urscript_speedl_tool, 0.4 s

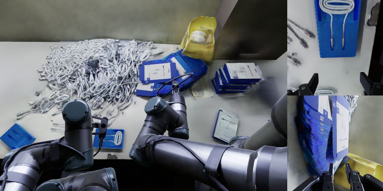R 166 648 397, 10 36 93, -17 -91 37, 30. L -263 697 148, -21 98 -3, -3 -4 -100, 88. Camera 757, 0 89 46, 100 0 0

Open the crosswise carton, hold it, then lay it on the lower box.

speedl(in_tool([0.008, -0.018, 0.038, 0.00, 0.00, 0.00]), a=5) # right
rq_move(168) # right
speedl(in_tool([0.000, 0.000, 0.000, 0.00, 0.00, 0.00]), a=5) # left
rq_move(70) # left
